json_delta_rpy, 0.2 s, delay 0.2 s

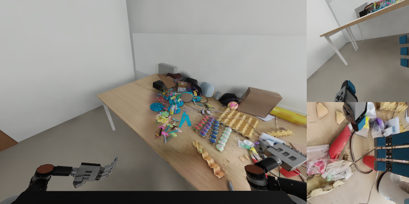R 419 -730 85, -1 -17 -99, 26 95 -16, 41, tips -99 -63 138, -102 -116 138, -77 -134 135, -51 -149 132. L 457 433 -93, 88 28 -37, 28 -96 -5, 144, tips -104 36 147, -157 205 127, -127 221 126, -95 235 127. Base. Camera 123 1 729, 81 0 -58, 0 -100 0

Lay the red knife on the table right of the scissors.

{"right": {"position": {"x": -1.1, "y": 13.8, "z": -5.5}, "rotation": {"roll": 2.9, "pitch": 3.3, "yaw": -0.4}, "grip": 0.30}}
